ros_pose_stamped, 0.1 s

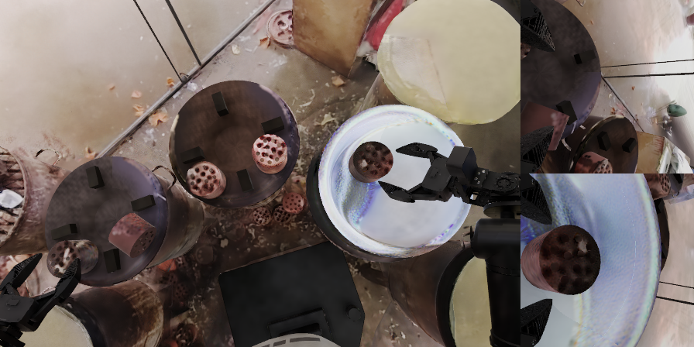R 359 -378 101, 56 51 -65, 66 -75 -1, 92. L 374 447 204, 75 -31 -59, -38 -93 0, 92. Camera 275 -87 857, 21 4 -98, -28 -95 -10
right_pose: {position: {x: 0.3585, y: -0.3780, z: 0.1011}, orientation: {x: -0.850, y: -0.322, z: -0.389, w: 0.150}}
right_gripper: {position: 0.0924}
left_pose: {position: {x: 0.3743, y: 0.4472, z: 0.2036}, orientation: {x: 0.874, y: -0.171, z: 0.446, w: 0.089}}
left_gripper: {position: 0.0924}

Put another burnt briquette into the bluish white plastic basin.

right_pose: {position: {x: 0.3531, y: -0.3729, z: 0.1368}, orientation: {x: -0.842, y: -0.339, z: -0.389, w: 0.156}}
